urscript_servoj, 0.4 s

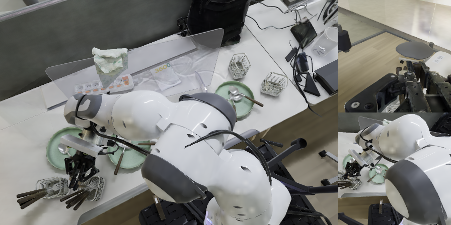R joints 20 29 10 -115 66 99 35, 336 454 232, -63 71 -29, 75 66 -1, 15. Camera 138 173 1039, 34 -17 -92, -45 -89 0
servoj([0.3418, 0.5015, 0.1678, -2.0143, 1.1605, 1.7364, 0.6167])
rq_move(212)

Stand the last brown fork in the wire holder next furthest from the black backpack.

servoj([0.3440, 0.5095, 0.1686, -2.0058, 1.1516, 1.7373, 0.6163])
rq_move(255)
